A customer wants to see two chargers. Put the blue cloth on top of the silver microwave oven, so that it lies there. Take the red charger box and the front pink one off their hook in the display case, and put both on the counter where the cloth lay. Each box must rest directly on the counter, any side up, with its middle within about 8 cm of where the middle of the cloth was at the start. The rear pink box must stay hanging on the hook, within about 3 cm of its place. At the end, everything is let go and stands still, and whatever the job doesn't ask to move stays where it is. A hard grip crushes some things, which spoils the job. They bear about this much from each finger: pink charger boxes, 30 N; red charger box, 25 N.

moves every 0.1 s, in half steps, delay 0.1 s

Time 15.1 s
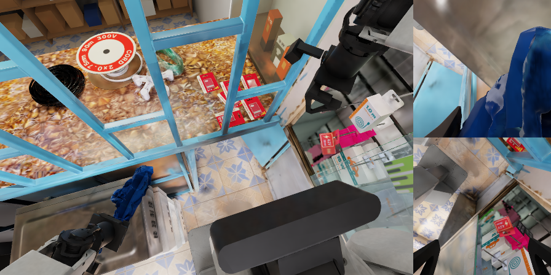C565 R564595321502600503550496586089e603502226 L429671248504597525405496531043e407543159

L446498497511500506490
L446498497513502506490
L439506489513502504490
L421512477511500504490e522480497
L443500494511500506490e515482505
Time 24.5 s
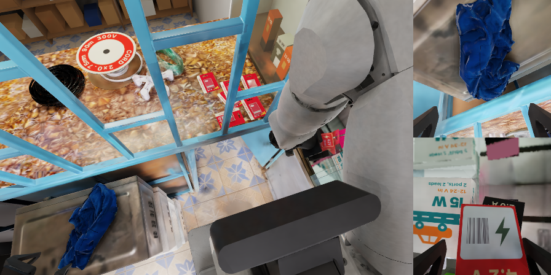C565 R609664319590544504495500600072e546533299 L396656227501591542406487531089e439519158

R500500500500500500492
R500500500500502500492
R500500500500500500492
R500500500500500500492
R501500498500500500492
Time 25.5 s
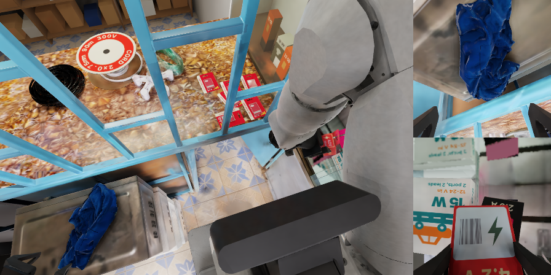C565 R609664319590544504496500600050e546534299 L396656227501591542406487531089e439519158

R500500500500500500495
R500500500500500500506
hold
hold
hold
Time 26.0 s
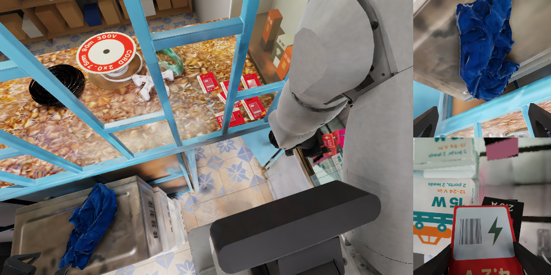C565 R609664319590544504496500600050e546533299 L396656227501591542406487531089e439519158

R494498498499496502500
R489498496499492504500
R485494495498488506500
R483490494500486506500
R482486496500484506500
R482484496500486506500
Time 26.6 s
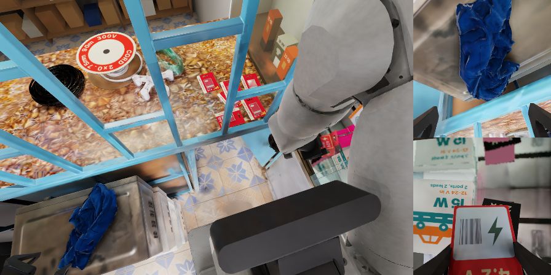C565 R606663317587548511487500599050e546530295 L396656227501591542406487531089e439519158

R472480495499484510500
R462478494498480512500
R470484495499486508500
R479484493500494506500e528474479
R479490493498494506500e530476485
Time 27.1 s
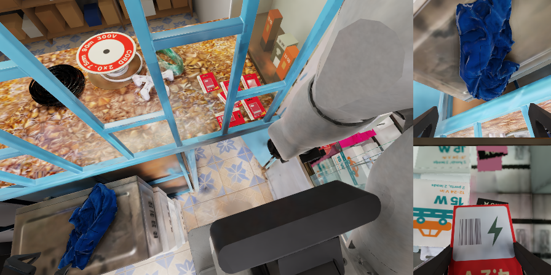C565 R599659316581555521475500597050e548522286 L396656227501591542406487531089e439519158

R478492491498494508500
R483488494500496506500
R485490495500496506500
R484494497499496504500
R487494496499496504500
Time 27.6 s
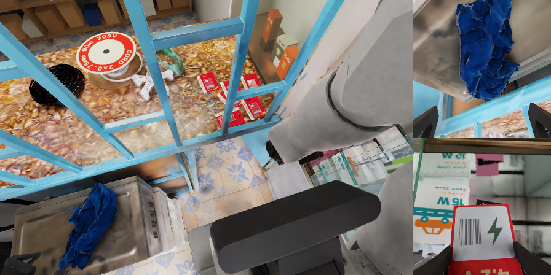C565 R594658314578559523472500596050e552519283 L396656227501591542406487531089e439519158

R487496496499496504500
R489494496499496504500
R492496499
hold
hold
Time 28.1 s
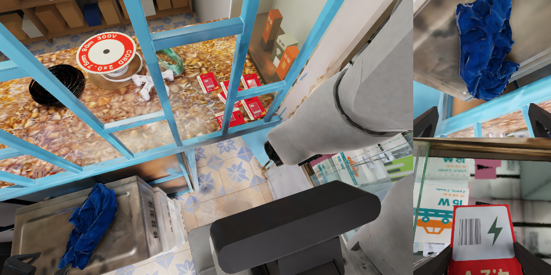C565 R592657314576561524469500595050e553517280 L396656227501591542406487531089e439519158

hold
R471504505498490506500
R442508511494480511500
R430508515494478513500
R432506516494480511500
R427506518496478511500e522496505
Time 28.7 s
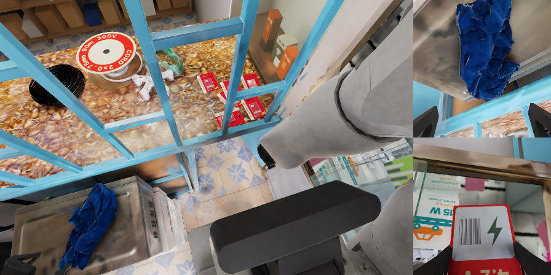C565 R581659315568567530458502591050e553516279 L396656227501591542406487531089e439519158

R430508515494478511500e525498512
R431508511494480511500
R430508509494478511500
R429508506495476509500
R434504504496478507500e507502511
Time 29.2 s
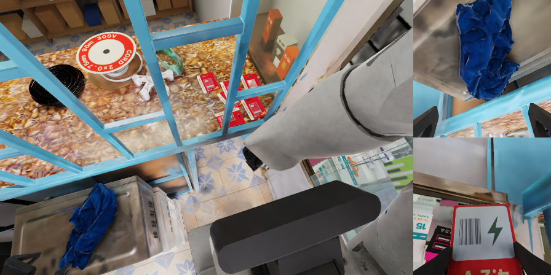C565 R561662317552575540438502578050e556516279 L396656227501591542406487531089e439519158

R430504501494476506500e510504514
R431506499493478508500
R432506495496478505500
R430506490497476503500
R430508488495476503500e495510515
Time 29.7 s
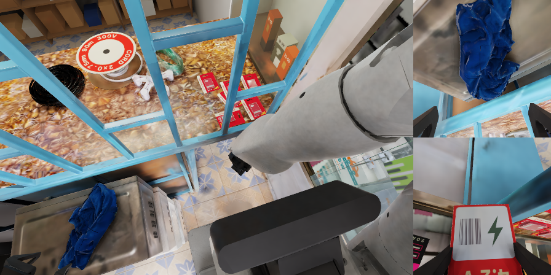C565 R543662316539579547423501564050e556516280 L396656227501591542406487531089e439519158

R433506487495476503500e501510521
R432506484494476504500
R433504485495476503500
R429504486497474503500
R428502487497474501500e492514518
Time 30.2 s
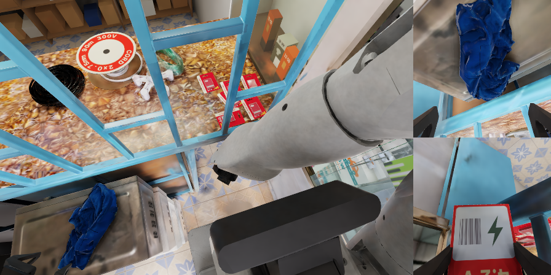C565 R526664312526583550411501545050e553518282 L396656227501591542406487531089e439519158

R437502488497476501500e502516528
R436506496497474503500
R433506506499470502500
R453504504500478500500e498516525
R454502512502476501500e506518533
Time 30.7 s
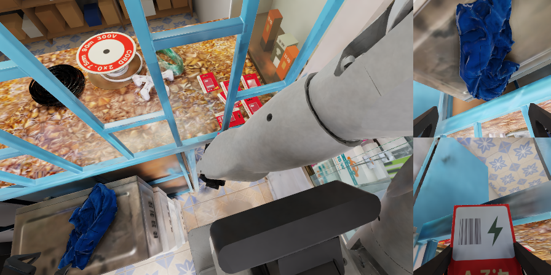C565 R509663311512583555402501521050e550520284 L396656227501591542406487531089e439519158

R451506522501470503500
R450504537504466499500
R450500545506464500500e504516527
R455500555508466501500e518522542
R463504562504474501500
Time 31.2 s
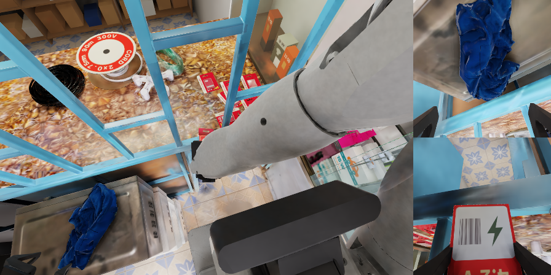C565 R497663321495580559400500491050e550523289 L396656227501591542406487531089e439519158

R479508539500486500500
R474504540502488501500e519522538
R468504553502484501500e526528548
R474508561499488502500
R481506565501492503500
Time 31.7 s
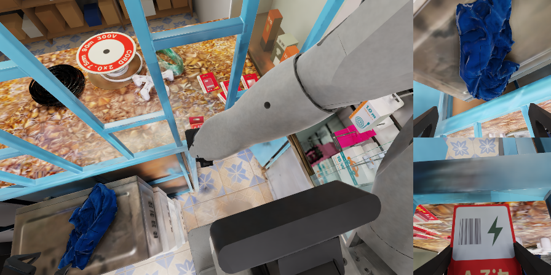C565 R492665334488580559402501479050e555528298 L396656227501591542406487531089e439519158

R474504561501490503500e518526535
R471504556501490503500e521528540
R486508544497494501500
R493512534
R489512528
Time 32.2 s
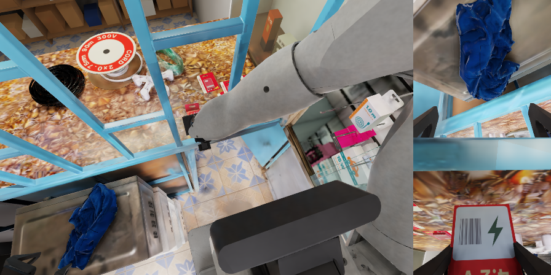C565 R488666346484579559404501472050e558533305 L396656227501591542406487531089e439519158

R484510524e505524525
R488514517e505524525
R498516514
R496510513
R494506513
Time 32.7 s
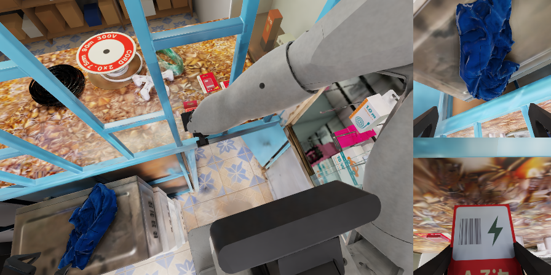C565 R485668350482579558404500471050e558537308 L396656227501591542406487531089e439519158

R495506515502498501500
R496508513
R496508507e503512511
R496506501e503510509
hold
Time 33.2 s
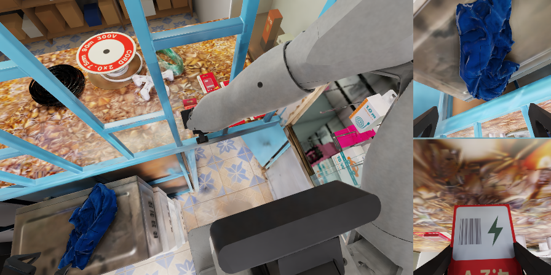C565 R484669353482579559405500470050e558538310 L396656227501591542406487531089e439519158

hold
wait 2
R499506502
R499512502
R500516500
R498516499
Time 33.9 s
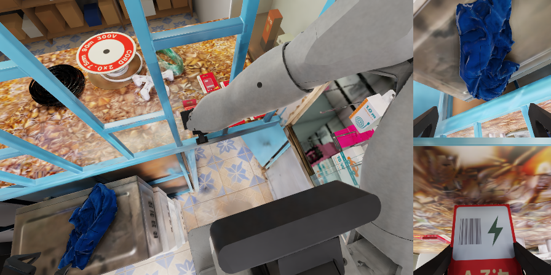C565 R484670353482579559404500470050e558540311 L396656227501591542406487531089e439519158

R500516500
R500520500
R500500500500500500500
R500500500
hold
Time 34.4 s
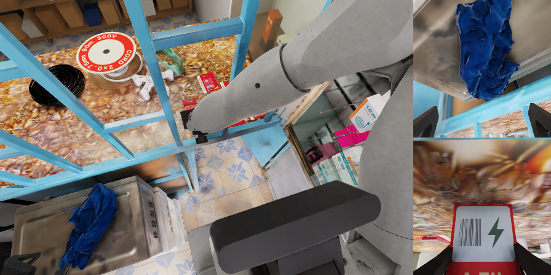C565 R484671354482578560404499471049e558541311 L396656227501591542406487531089e439519158

hold
R501504496500500500519
R501502498500500500519
R500502500500500500512
R498500499
hold
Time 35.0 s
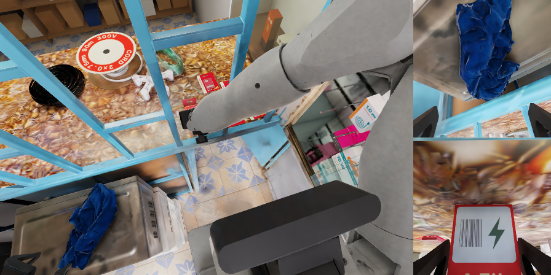C565 R484671354481578560404500471067e558540311 L396656227501591542406487531089e439519158

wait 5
R509488473498500499509
R517476447494500498509
R522466431493500496505
R515470465
R520480464500508500500
R527486450502514501500
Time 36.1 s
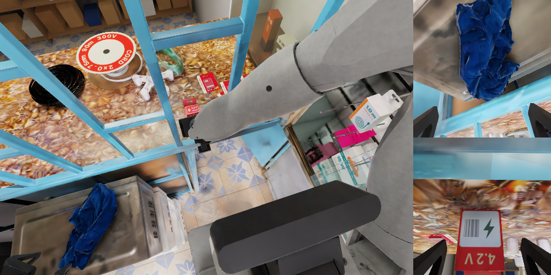C565 R487666343483580558404500472074e560534307 L396656227501591542406487531089e439519158

R533488429501514498500
R520490458501506498500
R524492466504512501500
R534494454506520502500
R539498437503520499500
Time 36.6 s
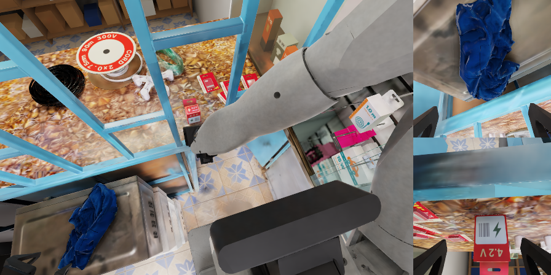C565 R494664330491579561401500485074e561532304 L396656227501591542406487531089e439519158

R545498445503524499500e502500501
R557496460504532499500e505502504
R569500476502538501500
R576502487500540500500
R575502495500540500500
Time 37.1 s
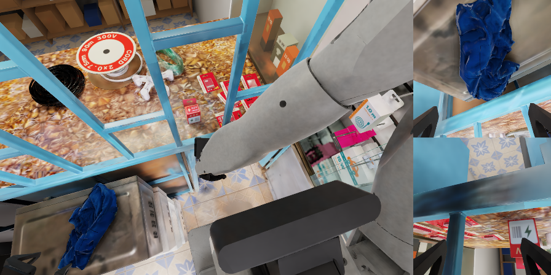C565 R508663320508577564401500512074e561531304 L396656227501591542406487531089e439519158

R573500496500540500500e514492496
R576500493501540498500e509484486
R575496495503536497500
R543494497503520499500
R547496496500522500500e502482480
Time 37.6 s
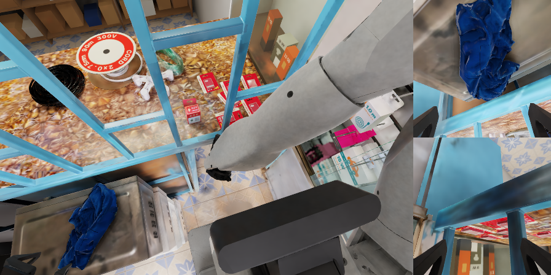C565 R525664319527576559409501541074e564530303 L396656227501591542406487531089e439519158

R564496496503530499500e481464454
R556490497506524496500
R549488497506520496500
R563494495503526497500e482472458
R566494496504526495500e479472455
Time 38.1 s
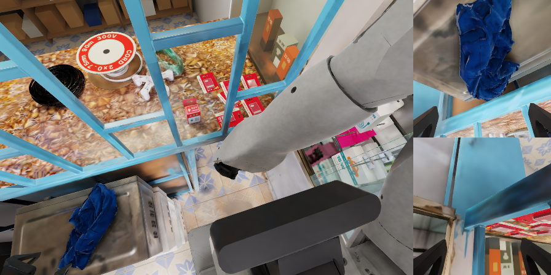C565 R540664318542575551422502562074e563525297 L396656227501591542406487531089e439519158

R559488494506520494500
R561490492506522496500
R570492491504526495500e489482469
R570492491504524495500e484482465
R567488494506522494500
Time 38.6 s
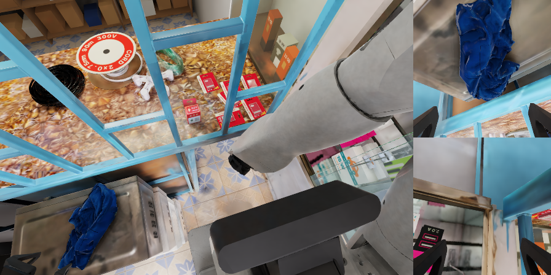C565 R556661317555570545436502577074e560520290 L396656227501591542406487531089e439519158

R572490492504524493500
R575490490504526493500e480488470
R573492490504526493500e466488462
R571488494507524492500
R571492496505520491500
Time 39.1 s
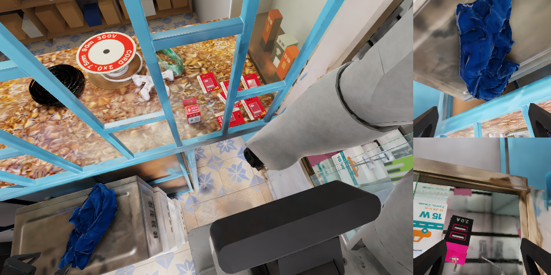C565 R575659315568564535454501589074e556518284 L396656227501591542406487531089e439519158

R575498495505522491500e477504495
R570502493505520491500e464508495
R565508500504510487500
R561516505502506486500
R558518504502508486500
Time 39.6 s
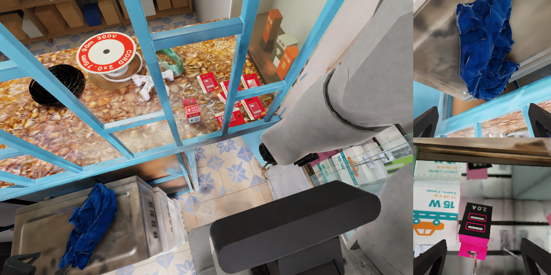C565 R591659316577557529466499594074e552520285 L396656227501591542406487531089e439519158

R532512500501504492500e475524519
R524512504500502494500e470522514
R525510508502500492500
R527512507502500492500
R521514500500502494500
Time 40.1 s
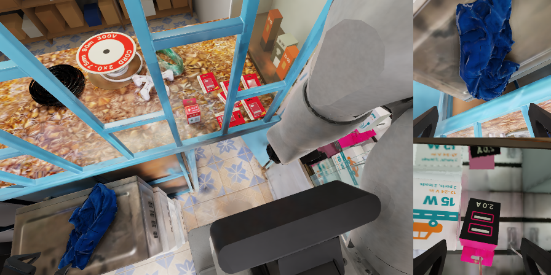C565 R600662318582550528468500595074e547527291 L396656227501591542406487531089e439519158

R518508502500502494500
R515506505502500494500
R513506504
R514506502502502494500
R514506502e486518512
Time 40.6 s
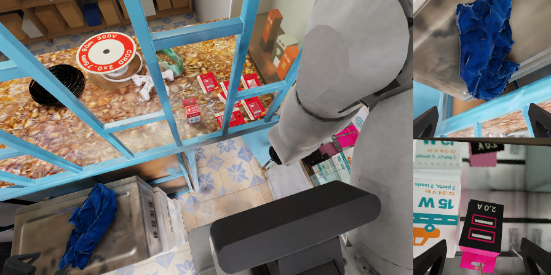C565 R604663319584547528468500595074e545530295 L396656227501591542406487531089e439519158

R508506502
R504502499
hold
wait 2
R524510510502500494500
R548518522504500489500
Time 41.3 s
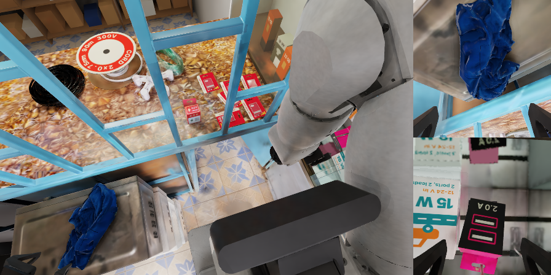C565 R607664320585544529468499595074e544534298 L396656227501591542406487531089e439519158

R536518512501502492500
R529516507498502493500
R533510515500500494500
R534508513502500494500
R525508506499500496500
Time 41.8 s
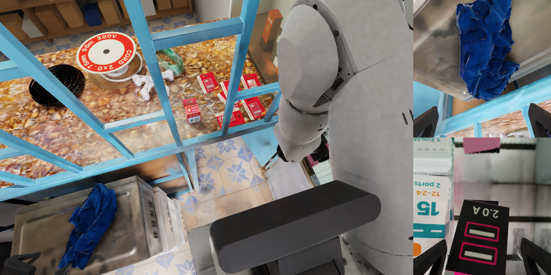C565 R617667324588538529469500595074e544540305 L396656227501591542406487531089e439519158

R523504507
R525500508501502496500
R517504506
R513502504
R513500506
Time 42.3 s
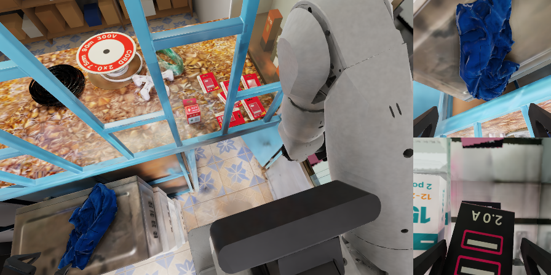C565 R621667325589536528469500595074e545543308 L396656227501591542406487531089e439519158

R514500509
R514502509
R509504505
R504504501500500500495
R502504501500498500495
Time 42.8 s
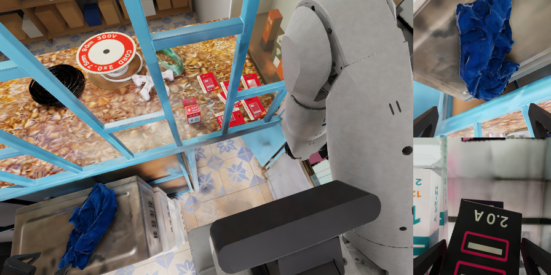C565 R624667327589535529469500595073e547543309 L396656227501591542406487531089e439519158

R499502502500498500490
R500502500498500499490
R500502500498500499490
R499502504500498500490
R499502504500498500490
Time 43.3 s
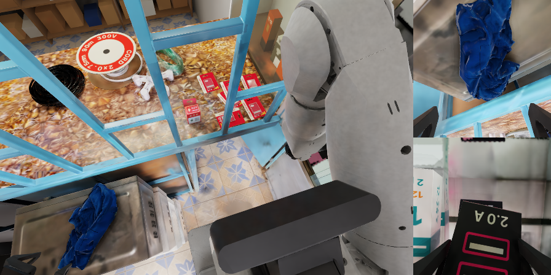C565 R624667326589535528470501595063e547543309 L396656227501591542406487531089e439519158

R499502504500498500490
R497502503500500500490
R497502503500500500495
R497502503500498500495
R497502501499498502495
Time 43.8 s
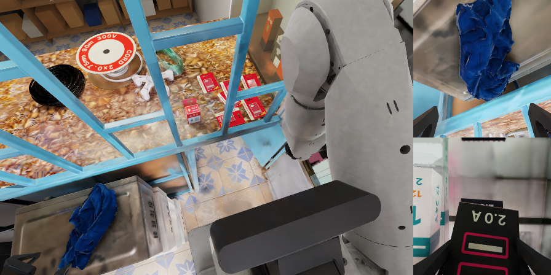C565 R624667326590534528470501595060e547543309 L396656227501591542406487531089e439519158

R497502501499498502505
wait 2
R474500490
R451498476501498504500
R432500470498500512500
R431500473495500515500
